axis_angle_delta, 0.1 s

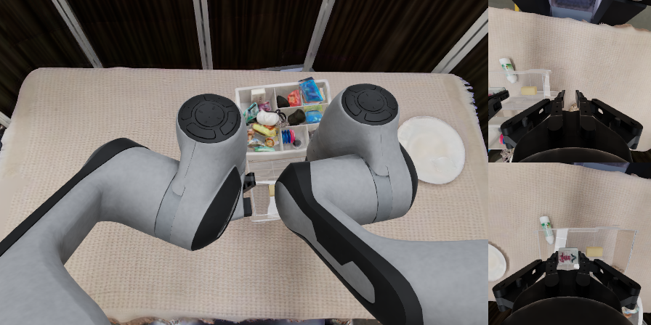R 460 -125 182, 0 0 -100, -18 98 0, 40. L 412 67 213, 0 1 -100, -19 98 1, 24. Camera 239 24 860, 35 0 -94, 6 -100 2

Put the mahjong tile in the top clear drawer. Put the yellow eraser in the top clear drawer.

right position: 0.2 0.0 -1.1; rotation: -0.97 -0.21 0.12 0.3; gripper: 0.0
left position: 0.0 0.0 0.0; rotation: -0.80 0.26 0.54 0.1; gripper: 2.4
